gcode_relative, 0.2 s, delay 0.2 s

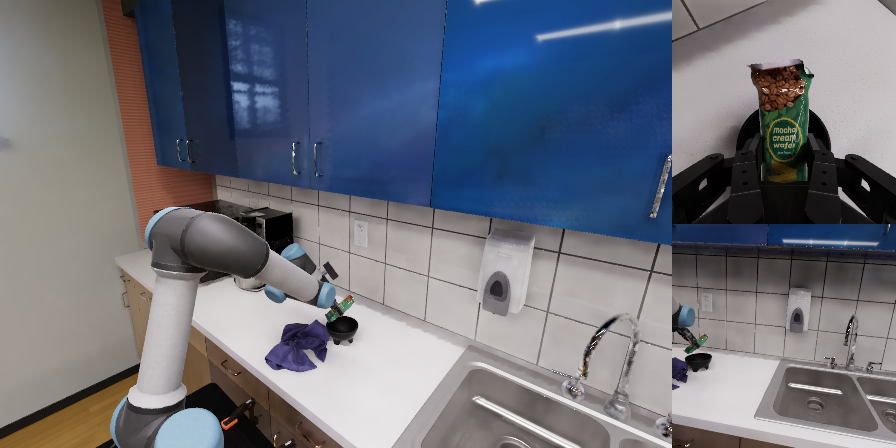R 618 158 132, 48 -30 -83, -53 -85 0, 36. Camera -179 -533 751, 72 64 -27, 66 -75 0

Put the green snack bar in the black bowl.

G91 G1 X2.4 Y-1.5 Z-9.9 A0.0 B0.0 C0.0 S0.4
